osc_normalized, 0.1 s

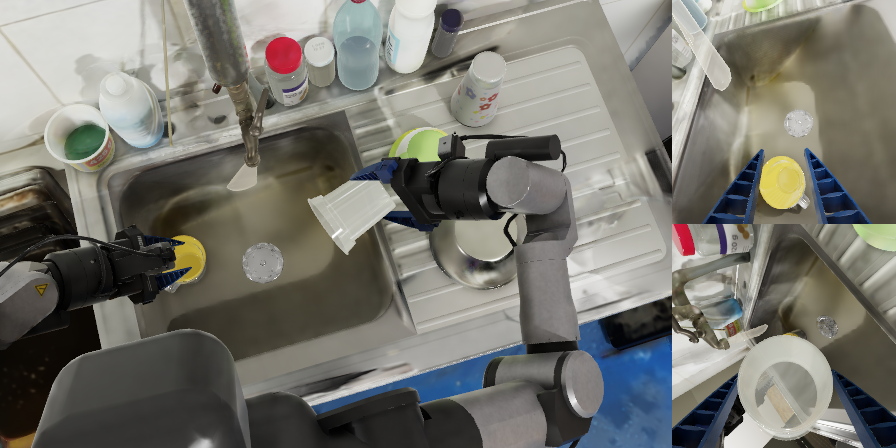R 376 -318 318, 37 66 -65, -55 -41 -73, 87. L 382 9 225, 17 -74 -65, -98 -4 -21, 39. Camera 32 -171 1433, 27 -7 -96, -25 -97 0

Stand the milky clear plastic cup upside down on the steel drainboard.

[0.007, -0.069, 0.017, -0.038, -0.010, -0.024, 0.08, 0.004, 0.005, -0.024, 0.074, -0.006, 0.002, 0.20]
